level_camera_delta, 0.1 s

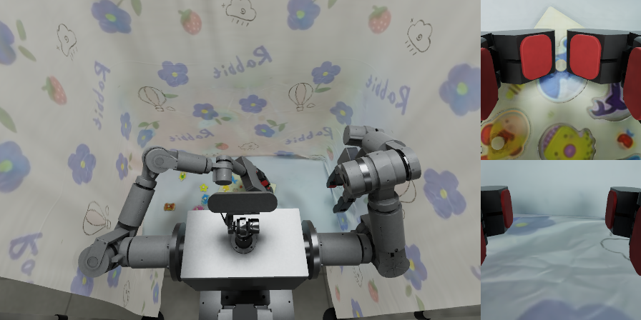R 416 1089 510, -1 100 2, -4 -2 100, 106. L 126 1230 634, 48 86 16, 26 3 -96, 2. Camera 1245, -2 83 55, 100 2 0

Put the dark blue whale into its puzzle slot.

R500500500500500500500 L500498500500500500498
